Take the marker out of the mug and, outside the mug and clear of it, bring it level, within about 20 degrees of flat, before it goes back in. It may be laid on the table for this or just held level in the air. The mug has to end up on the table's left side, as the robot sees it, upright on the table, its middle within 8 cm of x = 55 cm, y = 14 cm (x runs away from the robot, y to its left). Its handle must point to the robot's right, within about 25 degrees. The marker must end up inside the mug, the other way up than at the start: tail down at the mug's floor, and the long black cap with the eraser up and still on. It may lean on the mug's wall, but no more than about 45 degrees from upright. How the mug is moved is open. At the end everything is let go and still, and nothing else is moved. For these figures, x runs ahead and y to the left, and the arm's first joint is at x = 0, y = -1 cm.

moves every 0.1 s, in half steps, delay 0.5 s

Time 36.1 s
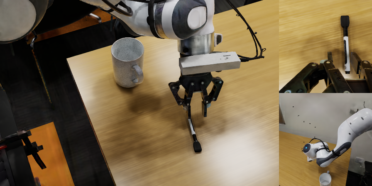C554 R538695371508588452401501486038e448572349

R483484470572496505500
R489484473566496504500
R492486483556496501500
R495490493548498501500
R493494505536496501500
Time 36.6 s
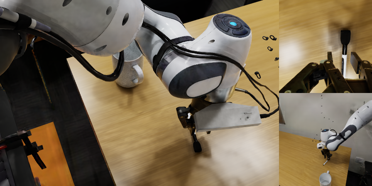C554 R538695359497600500401497487038e449562325

R493496511526496501500
R494494518518496500500
R496490520512496499500
R496488518508496499500
R499488514506496499500
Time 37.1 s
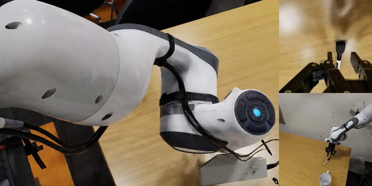C554 R538693351494593536401499487038e449563305

R497490510506498501500
R497492506
R498494502
R500496500
hold
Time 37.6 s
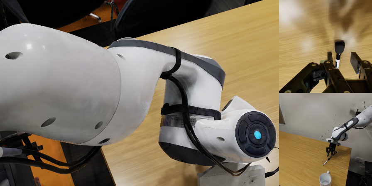C554 R537694352493590543401499486038e449565301

hold
hold
hold
R498506500
R498512500
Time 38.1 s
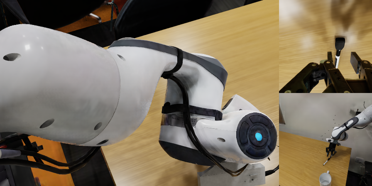C554 R537693353493589545401500485038e449565300

R496524500
R496536500500498500500
R498542500
R500546498
R507540495
R511534493496502496500
R515526491495502493500
R515522491495502493500
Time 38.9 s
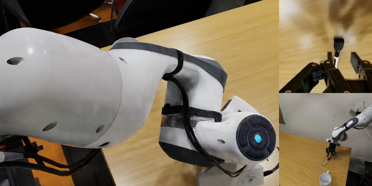C554 R536695354492589546401499485038e450566300

R513518493495500493500
R513516493495500493500
R513516493495500493462
R513516493495502493462
R513516493494502495466
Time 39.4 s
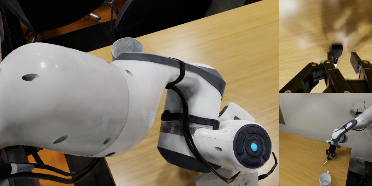C554 R535699354490588547401497484038e452568299

R509514493494500495476
R505512494496500498483
R503512494496500498483
R503512494496500498483
R503512494
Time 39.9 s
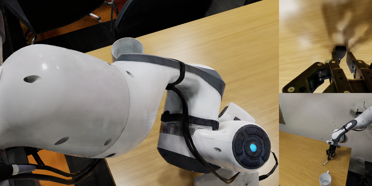C554 R536700354492588547401499485020e452569299

R501512494
R501512494
R499512494
R499492494
R499474494
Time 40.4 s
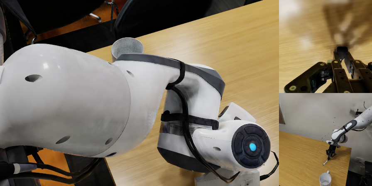C554 R536700354493588546401500485017e452568300

R492434503488500499490
R483394510482500498490
R465360527466500497490
R440342538454500498490
R419338544444502499490
R409338543440504496490
R408344535438506496490
R409350527438508494490
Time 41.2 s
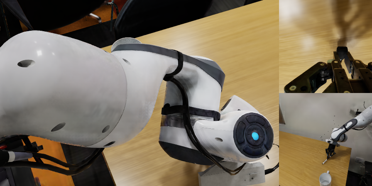C554 R539694355495590543401502484017e449565302

R411366528440508494490
R411380532442508494490
R407406543442508494490
R408424555444510493490
R405448571444510493490
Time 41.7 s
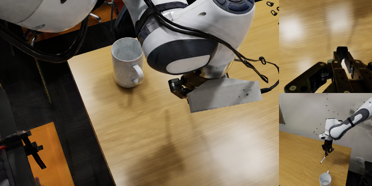C554 R531667369499599513402502481017e434548319

R402464583447508491490
R407476585449508491490
R417484584452508493490
R435490570460510494490
R452492560466510495490
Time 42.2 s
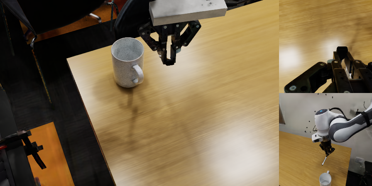C554 R515648381505597477402500481017e421542330

R470492537474510497490
R484492523480510498490
R493490507488508499490
R498488498492508499490
R499486492494508499490
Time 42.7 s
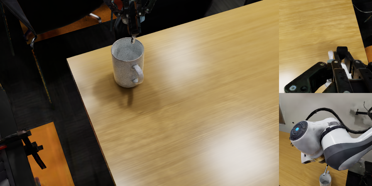C554 R496644399510586450402500481017e422545341

R499484490494508497490
R497484490494508497490
R495486489494506497490
R495490493496504500490
R496494496
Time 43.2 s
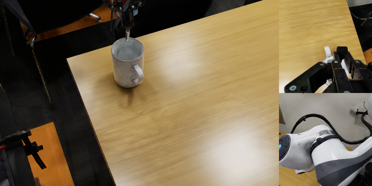C554 R494645404510582444402499481017e426549348

hold
hold
hold
hold
hold
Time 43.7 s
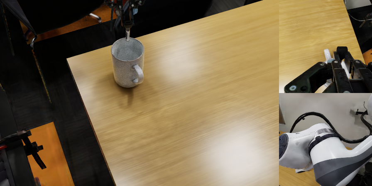C554 R493643403509581441401500484017e426549348

hold
hold
R500516504
R499534506
R499570512
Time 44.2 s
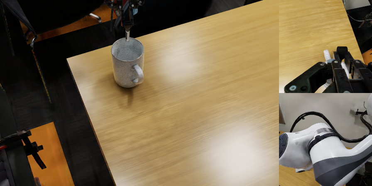C554 R493643403509580441401500485017e427550348

R498602516
R500622522
R498628522
R500614516
R501598512
R503574506
R504556504
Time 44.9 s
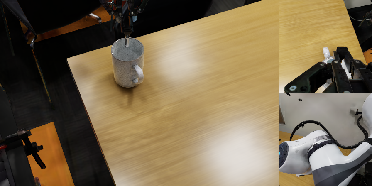C554 R493651404508580440401498485017e429553349

R506536503
R506524503
R504514502
R504510502
R504508502
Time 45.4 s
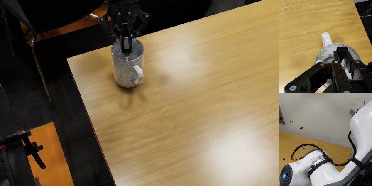C554 R492671406507580440401497485017e436560354

R504508502
R504508502
R502506500
hold
R498498496
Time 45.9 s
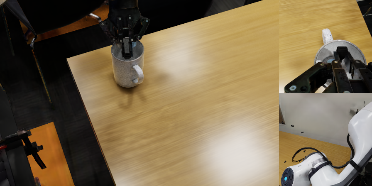C554 R492674406507580440401497485017e437562355

R498494496
R498492496
R498492496
R498494496
R498496498
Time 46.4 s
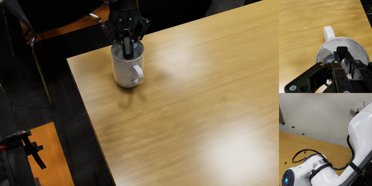C554 R493676407509580441401499484017e436562355

hold
hold
R498502500500502500514
R500502500500502500513
R500502502500502500513
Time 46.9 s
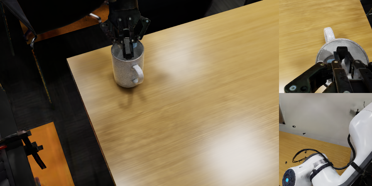C554 R493675406509580441401500484017e436561355

R500502502500500500505
hold
hold
hold
hold
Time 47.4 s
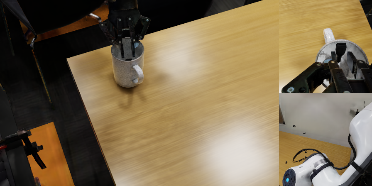C554 R493675406509580441401500484028e435561355

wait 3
R499488510
R496474516
R495444532
R494418544
R490402545
R488400545
R489414535497500506500
R489430527497500508500
R492450515495500508500
